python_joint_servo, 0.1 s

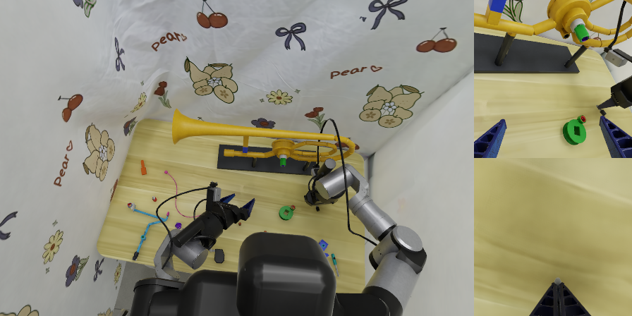R joints -54 -45 53 -74 -62 74 -67, 421 -243 30, 10 3 -99, 23 -97 0, 5. L joints 9 22 -19 -132 28 42 69, 372 47 187, 74 -55 -39, -31 -79 53, 85. Camera 20 56 1292, 41 2 -91, 7 -100 1
right.servo_j([-0.937, -0.794, 0.922, -1.286, -1.089, 1.297, -1.177])
right.gripper.move(0.005)
left.servo_j([0.151, 0.378, -0.337, -2.297, 0.492, 0.734, 1.203])
left.gripper.move(0.085)

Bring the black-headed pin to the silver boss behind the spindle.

right.servo_j([-0.943, -0.849, 0.902, -1.392, -1.108, 1.348, -1.133])
right.gripper.move(0.000)
left.gripper.move(0.065)
